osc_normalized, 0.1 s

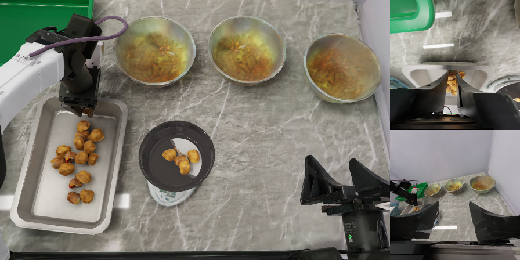R 175 -290 278, 100 2 4, 3 -97 -26, 82. L 370 174 43, 13 -2 -99, -10 -99 0, 20. Camera 3 -10 848, 37 -8 -93, -2 -100 8

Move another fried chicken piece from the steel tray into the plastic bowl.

[0.000, 0.000, 0.000, 0.000, 0.000, 0.000, -1.00, 0.000, 0.000, 0.000, 0.000, 0.000, 0.000, 0.57]
